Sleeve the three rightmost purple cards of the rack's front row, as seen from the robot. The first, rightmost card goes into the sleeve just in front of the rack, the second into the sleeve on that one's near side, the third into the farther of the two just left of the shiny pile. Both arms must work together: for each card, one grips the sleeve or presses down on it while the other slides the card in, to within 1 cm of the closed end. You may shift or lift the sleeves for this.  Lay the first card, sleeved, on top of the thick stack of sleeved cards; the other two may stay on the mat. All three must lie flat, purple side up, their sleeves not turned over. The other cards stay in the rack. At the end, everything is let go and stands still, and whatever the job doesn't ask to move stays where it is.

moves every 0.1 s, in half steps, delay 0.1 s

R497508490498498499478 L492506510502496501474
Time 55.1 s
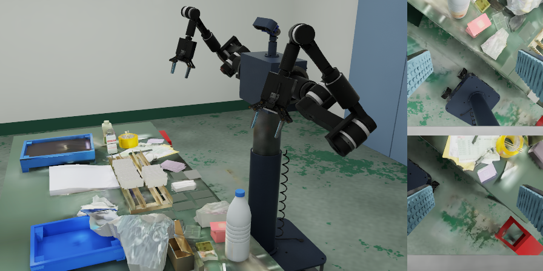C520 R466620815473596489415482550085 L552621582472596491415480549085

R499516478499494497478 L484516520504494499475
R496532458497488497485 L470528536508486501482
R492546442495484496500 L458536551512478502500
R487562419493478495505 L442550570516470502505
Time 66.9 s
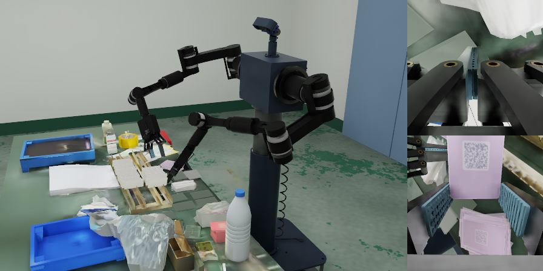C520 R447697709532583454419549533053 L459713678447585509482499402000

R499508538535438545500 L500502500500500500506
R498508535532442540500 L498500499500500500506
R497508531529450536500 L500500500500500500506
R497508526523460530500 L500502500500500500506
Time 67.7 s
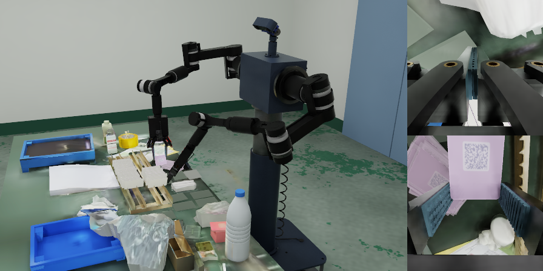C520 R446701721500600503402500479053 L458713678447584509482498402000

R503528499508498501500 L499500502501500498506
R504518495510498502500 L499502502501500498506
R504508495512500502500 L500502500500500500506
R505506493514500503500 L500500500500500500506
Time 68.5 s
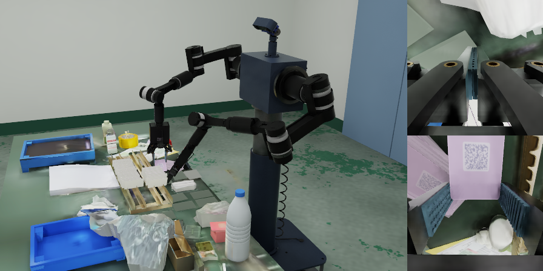C520 R446707720495598519403500477053 L458713678447585509482499402000

R501502496 L500500500500500500506
L500502500500500500506
L498502499500500500506
L500500500502500501506
R499502496501496504500 L500502500502500501506
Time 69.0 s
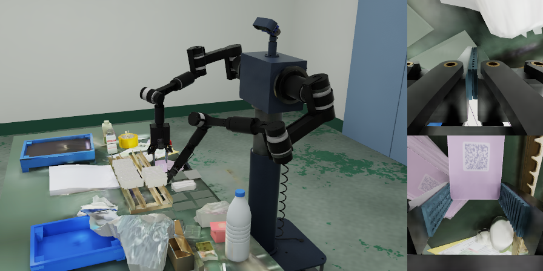C520 R447707720495598521403500477053 L458713678447585509482499402000

R496502492500494506500 L500502500500500500506
R496500494502492507500 L499500502500500500506
R494502498504492508500 L500502500500500500506
R493502495504494508500 L500502500500500500506
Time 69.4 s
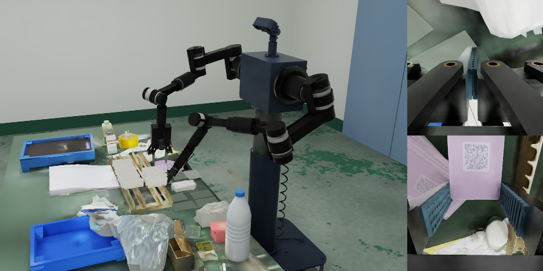C520 R446707719490597522404496473053 L458713678447584509481499402000

R495502496504494508500 L498500499500500500506
R498502495504492508500 L498500499500500500506
R496502494502492507500 L500502500500500500506
R496502492501496504500 L500502500500500500506
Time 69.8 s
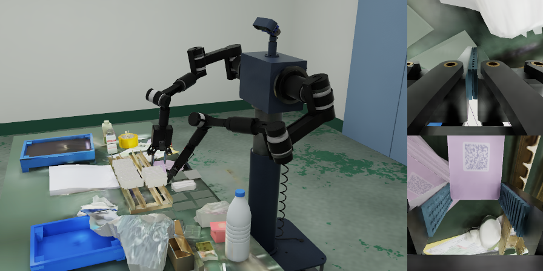C520 R445708718483596524406491468053 L458713678447584509481499402000

R501502492 L500502500500498500506
R504502489 L499498497500498500506
R505500485 L497494497500500500506
R504498482 L499496497500500500506
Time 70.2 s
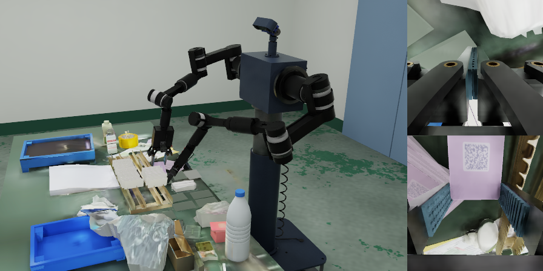C520 R445708716481595524406490467053 L458713678447584509482499402000

R505496481 L499496497500500500506
R505496481492500499500 L498498499500500500506
R502498482485500499500 L500498500500500500506
R498500489488498498500 L500498500500500500506
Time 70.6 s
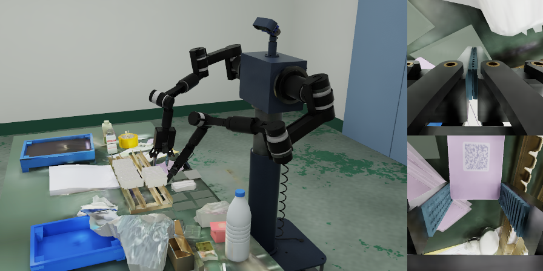C520 R448708712482596520406490466053 L458712679447584509482499402000

R499502491489498496500 L500500500500500500506
R502502488489498496500 L500502500500500500506
R502502488491498497500 L500500500500500500506
R505502487488498498500 L500496500500500500506
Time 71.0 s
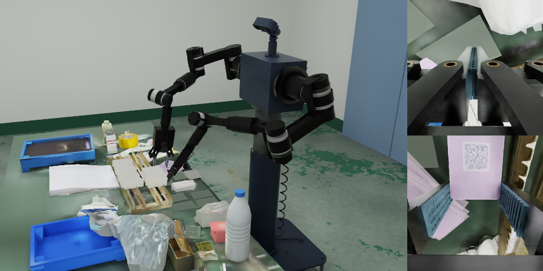C520 R448709710484598512407489466053 L458712678447584509482499402000

R509500486486498497500 L500496500500500500506
R522500497487498495500 L511480500500500500506
R532502505488498493500 L522466499500498500506
R533494514483496494500 L527458497500500500506
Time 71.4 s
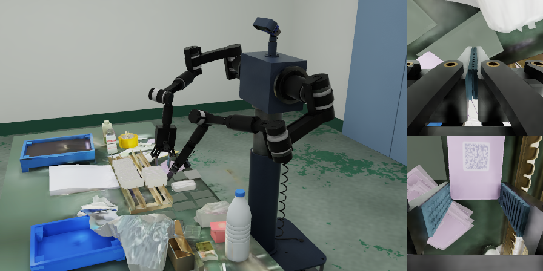C520 R450709707487599503407488465053 L459710678447585509482499402000

R529484519481496495500 L529452498500504500506
R530480530481498493500 L521466501500516500540
R534478534479498492500 L512482507498528499540
R526484529485498495500 L512486509499542497540
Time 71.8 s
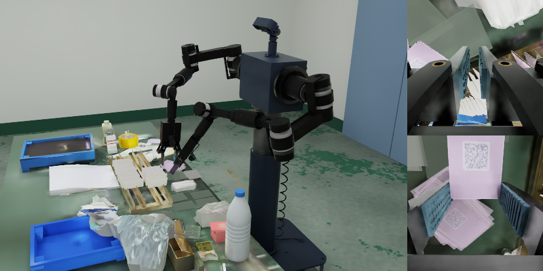C520 R459706711493599487407488464053 L465701679449585513473499404020

R517492519491500497500 L515486512499554497540
R507496509 L516488510499554496533
L519488513498556493521
L518486515499558496508
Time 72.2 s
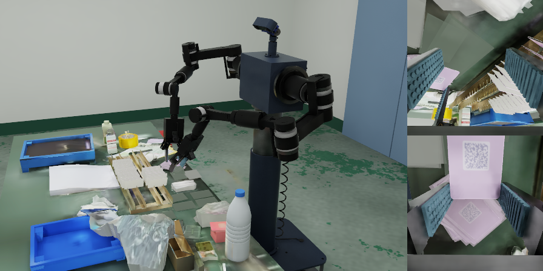C520 R463704714495598481407488464053 L469699682460587531435497424069

L518486520499558496500
L515488516499548496500
L512490513499540496500
L507494509499526497500
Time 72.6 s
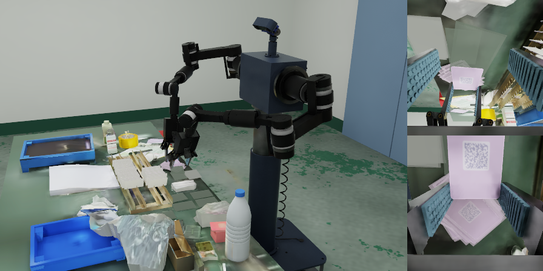C520 R463704715495598481407488464053 L473696685478588542410498457073

L504496506501514498500
L503498503501506498500
hold
hold
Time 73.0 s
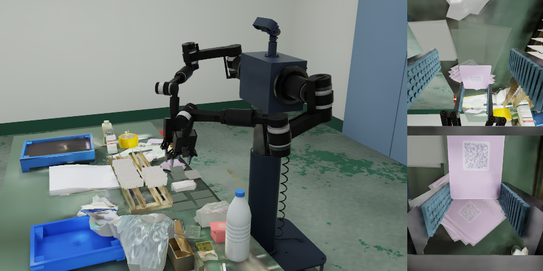C520 R463704715495598480407488464053 L473695686484588544406499466073

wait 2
L498510495502506501500
L497518490506510502500
L496524488509514503500
L495526485511520504500
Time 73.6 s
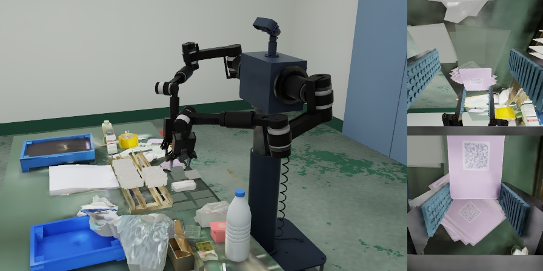C520 R463704715495598480407488464053 L473697685485587547404499472073

L493526495508512503500
L493526508504504501500
L496522511
L500516511
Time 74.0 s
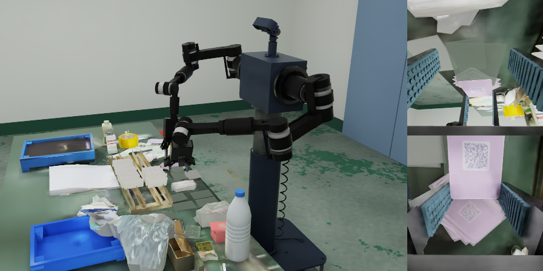C520 R462704715495598480407488464053 L472703684488584552402498480073

L499508504500500500484
L499504502500500500484
L499502502500500500488
L500500500500500500494
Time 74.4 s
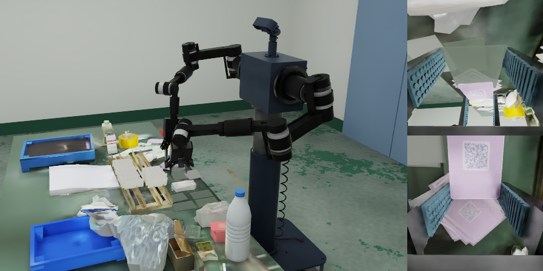C520 R462704715495598481407488464053 L471705685488584553402498480063

R501498498502504501500 L500500500500500500494
R501496496506508502500 L500502500500500500494
R504496495506508502500 L500500500500500500504
R507496492505510504500
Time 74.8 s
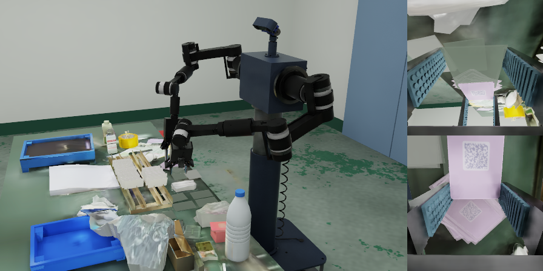C520 R463703715494598483406488468053 L471705685488584553402498480063

R507496492507512505500
R507496492508512503500
R508496490506510502500
R507498486506508502500
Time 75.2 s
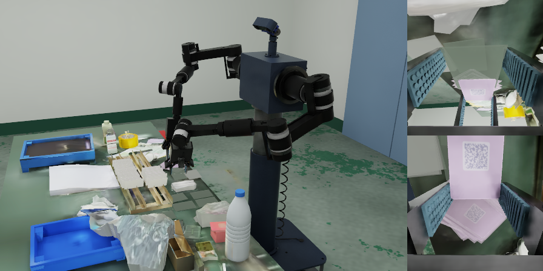C520 R464703713490599488404488475053 L471705685488584553402498480063

R510504478
R513506471
R509504476
R506502479
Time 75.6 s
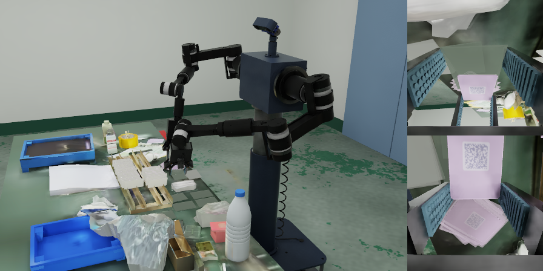C520 R464703709488599491403487478053 L471705683487585552402497480063

R505500485498500499514
R503500491498500499513
R498496512501502492510 L501500504
R488490532501504485500
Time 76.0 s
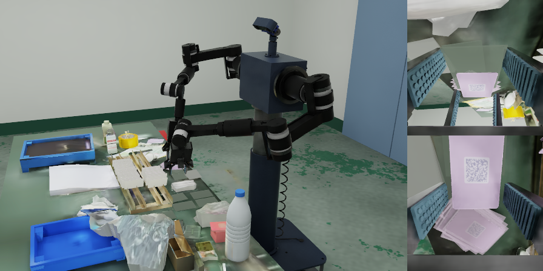C520 R466703706489599489403487478062 L471705684487584552402498480063

R490498535501506485500
R498508529503504486500
R501506515503502492500
hold
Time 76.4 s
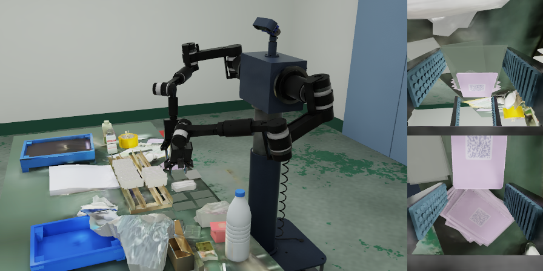C520 R465703712500600491402498478063 L471705684487584552402498480063

hold
hold
R498502506
R495506509499502502500
R496504505
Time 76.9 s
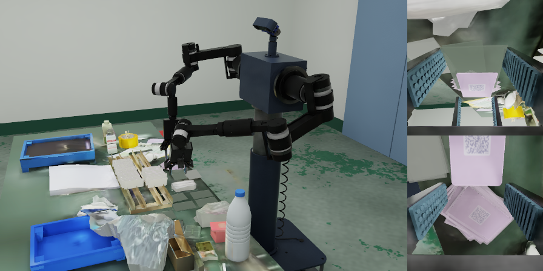C520 R465703713500600491402498479063 L471705684487584552402498480063

hold
hold
hold
R500500500500500500478
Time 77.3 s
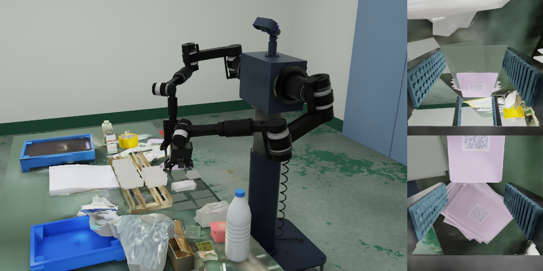C520 R464703713500600491402498480063 L471705684487584552402498480063

R500500500500500500478
R500500500500500500484
hold
hold
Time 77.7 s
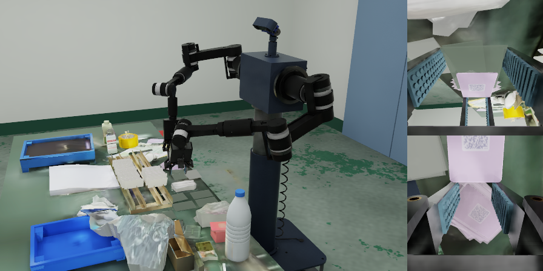C520 R464703713500600491402498480037 L471705684487584552402498480063

hold
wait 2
R502500488
R504502476
R506502472
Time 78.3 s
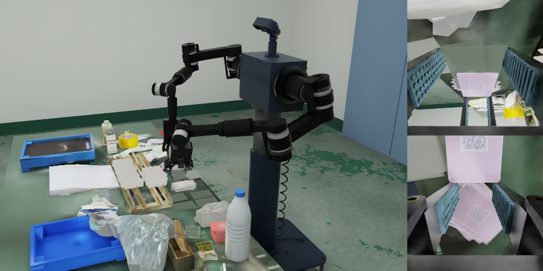C520 R464704712499600491402498480038 L471705684487584552402498480063

R508502471
R508502471
R508502473
R504502482
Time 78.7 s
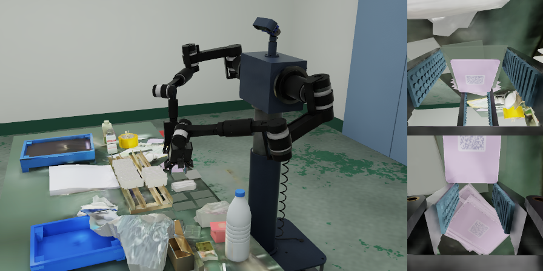C520 R466704706499600491402498480038 L471705684487584552402498480063

R503500491
R501500496
hold
hold
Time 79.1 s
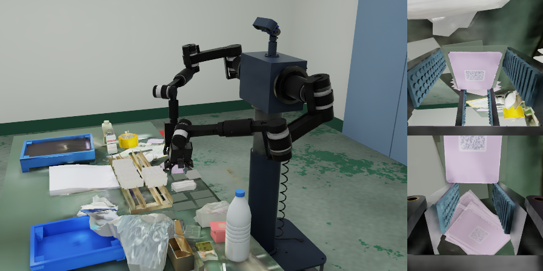C520 R466704704500600491402498480038 L471705684487584552402498480063

hold
L506498489
L514498480
L522500457
L525500437
R504502495503494499536 L525500439
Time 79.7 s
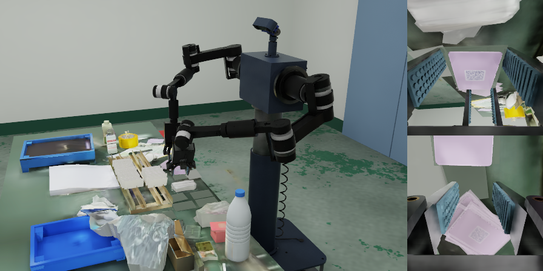C520 R466704704500600491402498480038 L474705681487584553402498480063

R510506491505488498536 L522500444
R516510485507480498526 L514500461
R519512477509474499508 L508500477
R522512474510474497500 L503500491
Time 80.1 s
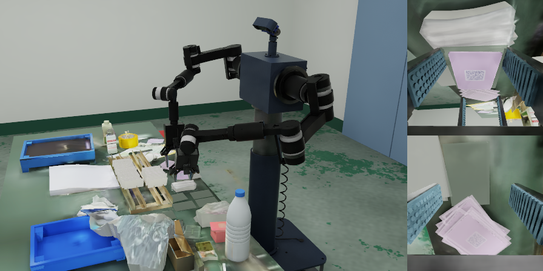C520 R468706702501600495405500468073 L478705668487584552402498479063

R522510476510474497500
R515508482507482498500
R511506487504488499500
R504502495
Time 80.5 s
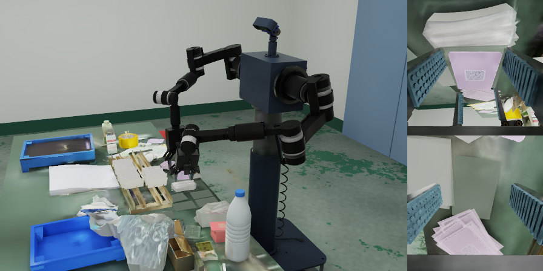C520 R471708698503600501412503453073 L478705668487584552402498480063

hold
hold
hold
R497508509
R493516519498502499500
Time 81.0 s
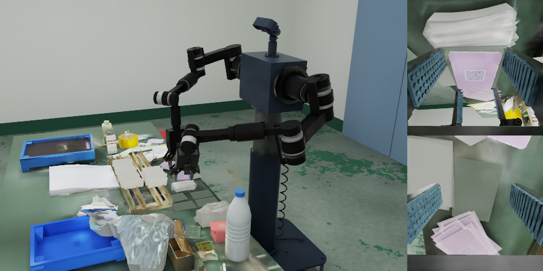C520 R472708697503600502413504451073 L478705668487584552402498480063

R490524528500504500500
R487530536
R493528525500502500500
R495524513
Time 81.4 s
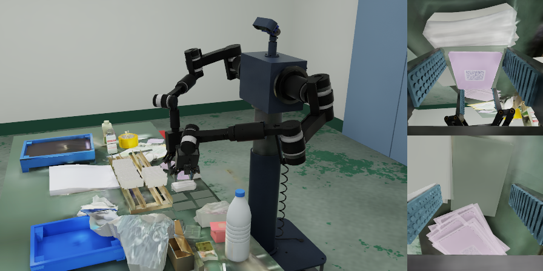C520 R470713703503600502412504453073 L478705668487584552402498480063

R499516504
R501510498
R501506498500500500484
R500502500500500500484
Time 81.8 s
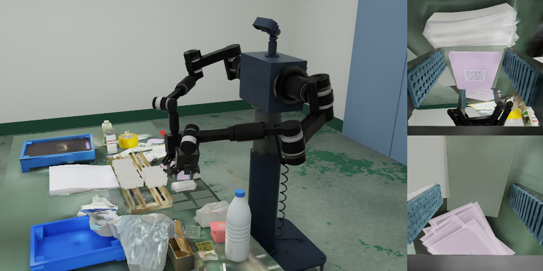C520 R469717704503600502411504454071 L478705668487584552402498480063

R500500500500500500488
R500500500500500500493
R500498500500500500493
R500500500500500500493
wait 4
R501496492
R501494481
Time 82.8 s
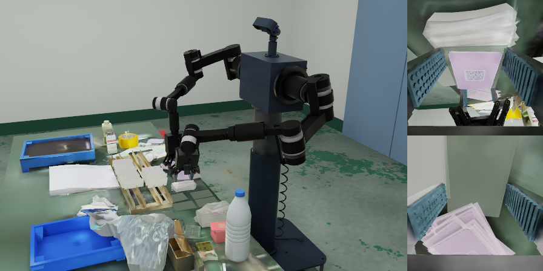C520 R469716704503600502411504454064 L478705668487584552402498480063

R501494473
R505496470
R498498476497498501490
R488498481
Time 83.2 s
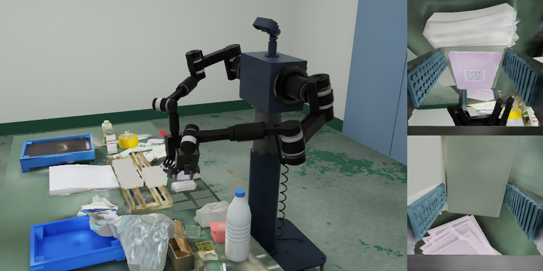C520 R470716699503600502411504454064 L478705668487584552402498480063

R485500488
R488500491
R494498498502500501514
R499498502503500499508
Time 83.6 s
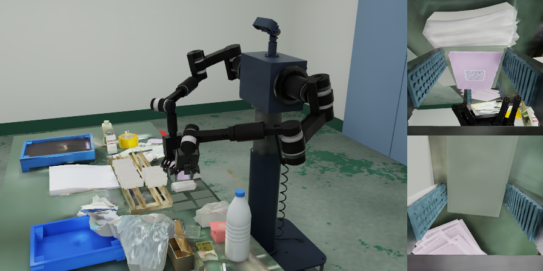C520 R468716697503600502412504453065 L478705668487584552402498480063

R499486502501500498506
R500474500
R500458500
R497446501500502500500
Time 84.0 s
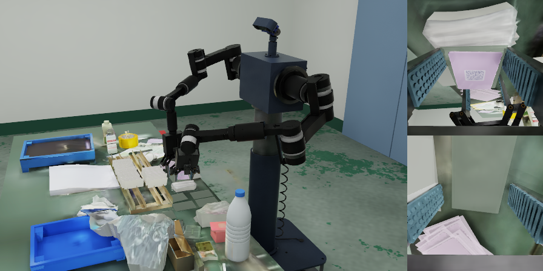C520 R468712697504600502412504453071 L478705668487584552402498480063

R491458501496512494492
R487476502492520486492
R482486504487534476494
R479490505483548470500
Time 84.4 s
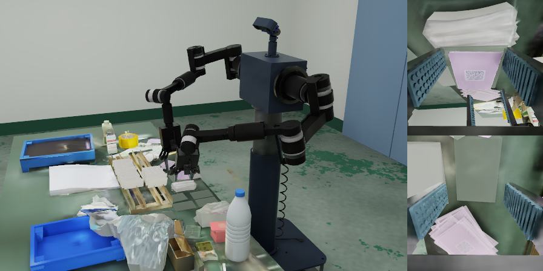C520 R467705697509600499409507460063 L478705668487584552402498480063

R470484506480558463500 L496500511498496499500
R463480508475564457500 L491498524498490499500
R461478507475568457500 L484496550496480501500
R461478509475568457500 L481494570494470498500
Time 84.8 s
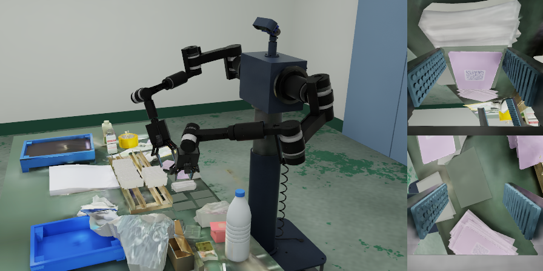C520 R459700697532590471406534504062 L477705671484585550404499473063

R461478509475566457500 L480494589494466498500
R460480511475566457500 L479496599494462498500
R459480513477566458500 L480498601494462498500
R459480513477564458500 L480498601492460497500
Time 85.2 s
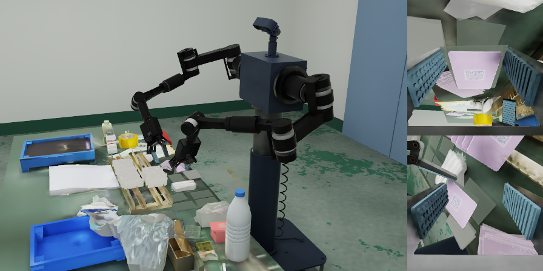C520 R452695698536572441429562533062 L473704687475587542414500448063

R464482510479556465500 L480496601492462497500
R469488510484550469500 L481496599492464499500
R478492507487538476500 L484498586494470498500
R483494505490528481500 L488496574496476499500
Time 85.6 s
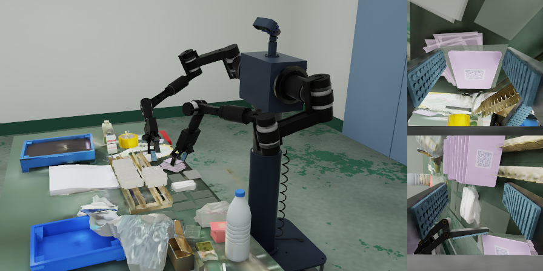C520 R444691699521551417471584545062 L468703711465590527437499423063

R496504499492518486500 L496508552496482499500
R507512494496512494500 L501520537498490499500
R512514490499506497500 L501526520
R515514488 L499528508
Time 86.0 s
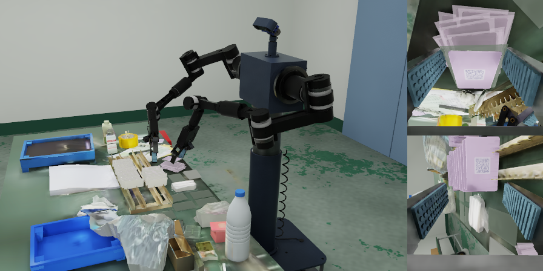C520 R444692698514546412483588543062 L467706720463590521447498415063

R515514488 L499520502
R514514490 L500514500
R512514491 L498504499500500500514
R510512491 L499494497500500500510
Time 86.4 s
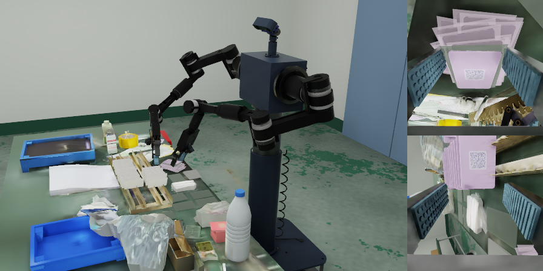C520 R446695697513546412484588544062 L467710721463591521448498415063

R506506496 L501484496500500500507
L503478497
L508470490500504500500
L510464484500508500500
